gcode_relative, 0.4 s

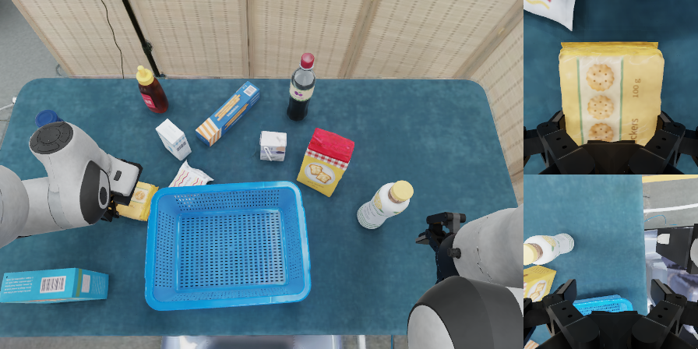R 331 -247 326, 1 0 -100, -100 -2 -1, 85. L 465 371 29, 0 0 -100, -100 10 0, 85. Camera 250 2 855, 36 3 -93, 12 -99 1

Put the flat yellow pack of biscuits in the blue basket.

T2 G91 G1 X-0.1 Y-0.1 Z3.5 A0.0 B-0.2 C0.1 S78.0
